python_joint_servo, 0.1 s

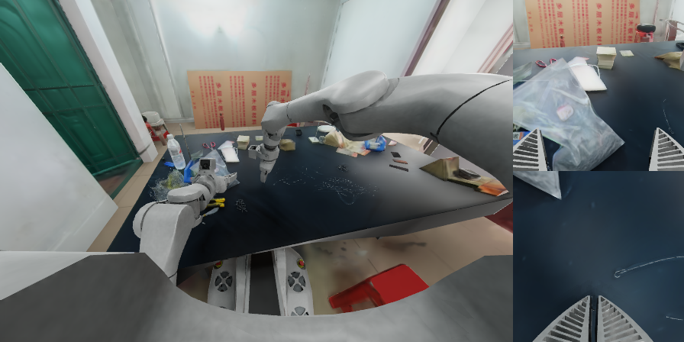R joints 13 2 -128 -47 78 -49 32, 398 -16 39, 21 7 -97, 90 -40 17, 5. L joints 102 -2 8 -149 2 67 5, 299 182 151, 91 -2 -42, -2 -100 0, 119. Base. Camera -234 26 559, 81 0 -59, 0 -100 1
right.servo_j([0.222, 0.037, -2.238, -0.816, 1.364, -0.863, 0.560])
right.gripper.move(0.005)
left.servo_j([1.773, -0.029, 0.139, -2.608, 0.042, 1.176, 0.084])
left.gripper.move(0.119)
base.move(0.000, 0.000, 0.000)

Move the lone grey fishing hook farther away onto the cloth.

right.servo_j([0.193, 0.075, -2.250, -0.731, 1.340, -0.847, 0.599])
right.gripper.move(0.000)
